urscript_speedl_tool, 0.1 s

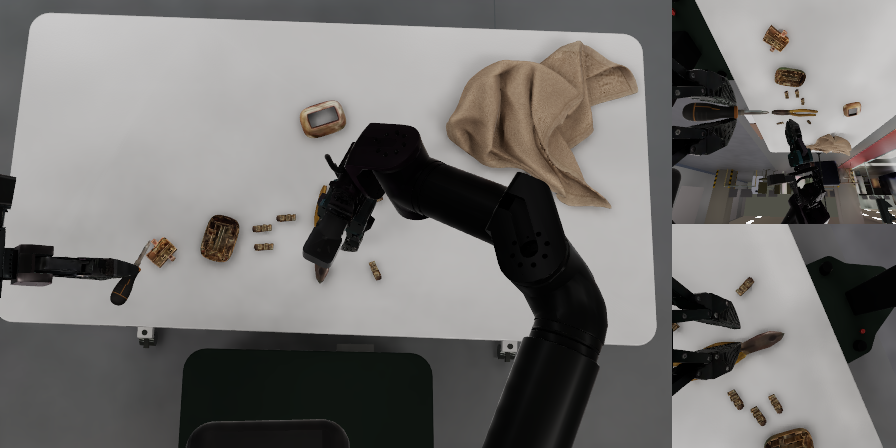R 8 1254 219, -11 97 -24, -90 1 44, 20. L -317 1103 146, 85 53 2, 53 -85 -4, 18. Camera 1291, 0 98 20, 100 0 0

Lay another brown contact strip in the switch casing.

speedl(in_tool([0.014, -0.061, 0.001, 0.20, 0.05, -0.71]), a=5) # right
rq_move(200) # right
speedl(in_tool([0.001, 0.001, 0.010, 0.21, 0.01, 0.10]), a=5) # left
rq_move(255) # left
